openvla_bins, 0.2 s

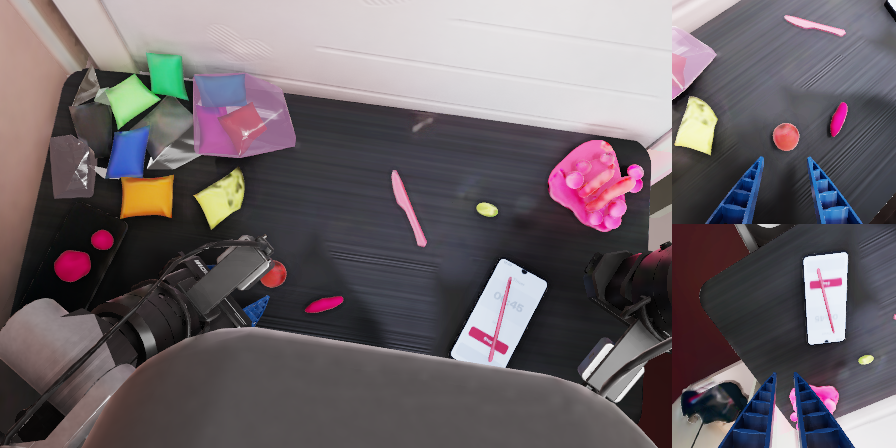R 295 84 809, -3 18 98, -82 -57 8, 16. L -104 75 890, 44 -21 87, 66 74 -16, 42. Camera 941, 0 -21 -98

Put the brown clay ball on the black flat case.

128 128 128 128 128 128 45 134 125 140 128 127 128 126
